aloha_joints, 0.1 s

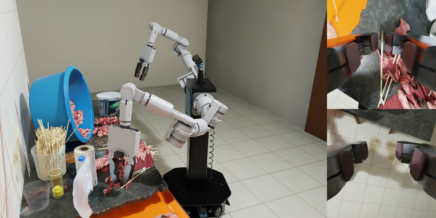R joints 63 48 141 66 -57 96 -17, 446 -467 1038, 35 5 -94, 48 -86 13, 73. L joints -30 36 3 -60 -86 111 -62, 526 782 822, 10 15 -98, 84 -54 1, 25. Torso joints 20. Base. Head 0 30. Camera 394 1983 1640, -6 -94 -34, -100 7 0
[-0.520, 0.633, 0.058, -1.042, -1.493, 1.938, -1.075, 0.25, 1.106, 0.833, 2.460, 1.152, -0.988, 1.672, -0.298, 0.72, 0.020, 0.000, 0.000, 0.000, 0.000, 0.524]

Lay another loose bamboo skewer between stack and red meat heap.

[-0.520, 0.633, 0.058, -1.042, -1.493, 1.939, -1.075, 0.24, 1.106, 0.833, 2.460, 1.153, -0.988, 1.672, -0.298, 0.70, 0.020, 0.000, 0.000, 0.000, -0.001, 0.525]
